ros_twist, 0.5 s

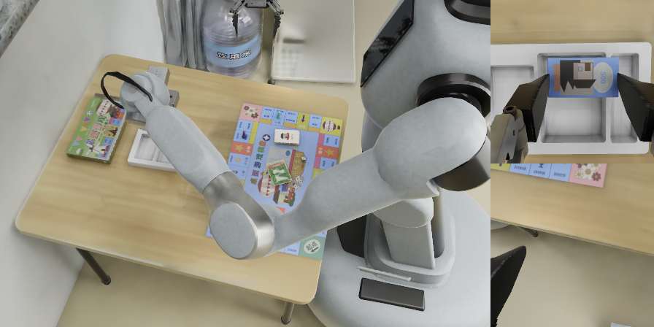R 382 -323 144, -8 49 -87, 99 17 0, 98. L 537 -26 59, 1 -34 -94, -100 -3 0, 55. Camera 198 638 1101, 11 -50 -86, -98 -21 -1

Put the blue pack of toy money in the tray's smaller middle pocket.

right_twist: {linear: {x: 0.000, y: 0.000, z: 0.000}, angular: {x: 0.00, y: 0.00, z: 0.00}}
right_gripper: {position: 0.098}
left_twist: {linear: {x: 0.016, y: -0.008, z: -0.008}, angular: {x: 0.02, y: 0.00, z: 0.02}}
left_gripper: {position: 0.045}
